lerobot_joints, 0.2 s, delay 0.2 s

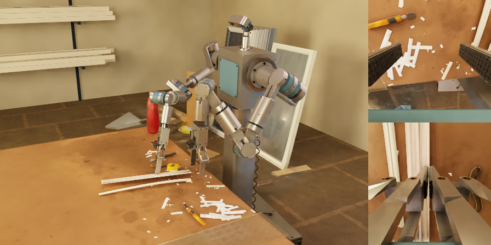R joints 160 -114 -132 -37 34 80 52, 519 133 26, 27 29 -92, -8 -94 -32, 2. L joints -123 -79 109 -117 -33 140 -37, 421 393 134, 4 -3 -100, -1 -100 3, 92. Camera 947 1676 859, -32 -88 -34, -94 34 0
{"right_j1.pos": 160.2, "right_j2.pos": -113.6, "right_j3.pos": -132.1, "right_j4.pos": -37.0, "right_j5.pos": 34.0, "right_j6.pos": 80.1, "right_j7.pos": 52.5, "right_grip.pos": 2, "left_j1.pos": -123.4, "left_j2.pos": -79.4, "left_j3.pos": 109.2, "left_j4.pos": -117.3, "left_j5.pos": -32.7, "left_j6.pos": 140.0, "left_j7.pos": -37.2, "left_grip.pos": 99}

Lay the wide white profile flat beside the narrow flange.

{"right_j1.pos": 159.4, "right_j2.pos": -113.2, "right_j3.pos": -132.1, "right_j4.pos": -37.6, "right_j5.pos": 34.0, "right_j6.pos": 79.4, "right_j7.pos": 52.3, "right_grip.pos": 14, "left_j1.pos": -123.4, "left_j2.pos": -79.4, "left_j3.pos": 109.2, "left_j4.pos": -117.3, "left_j5.pos": -32.7, "left_j6.pos": 140.0, "left_j7.pos": -37.2, "left_grip.pos": 99}
